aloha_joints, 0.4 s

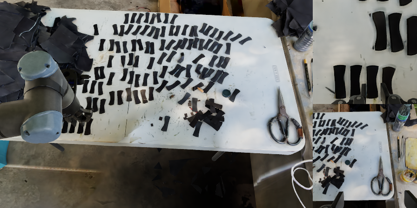R joints -71 -54 -112 -76 81 17, 380 -358 413, 49 0 -87, 0 -100 0, 88. L joints -75 -94 -132 -47 91 12, 410 279 32, -5 0 -100, 4 -100 0, 25. Camera 147 1 753, 43 3 -90, 6 -100 0
[-1.311, -1.638, -2.303, -0.814, 1.582, 0.216, 0.28, -1.241, -0.939, -1.957, -1.333, 1.419, 0.289, 1.00]

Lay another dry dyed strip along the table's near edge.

[-1.432, -1.732, -2.174, -0.848, 1.577, 0.096, 0.28, -1.241, -0.939, -1.957, -1.333, 1.419, 0.289, 1.00]
